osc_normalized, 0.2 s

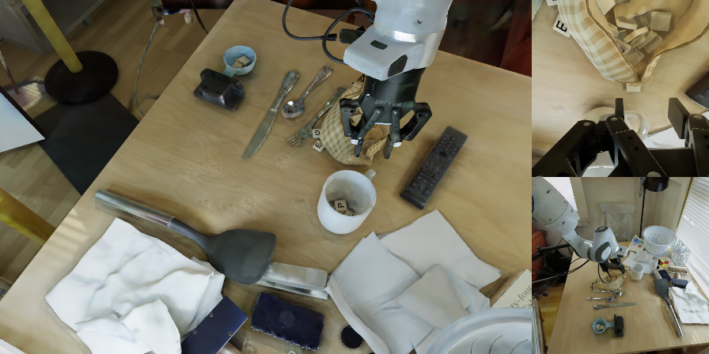R 633 180 80, 30 -2 -95, 8 100 0, 46. Camera 961 -1 596, -47 0 -88, 0 100 0

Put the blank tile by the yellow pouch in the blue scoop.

[0.003, 0.000, 0.001, 0.000, 0.000, 0.000, -0.03]
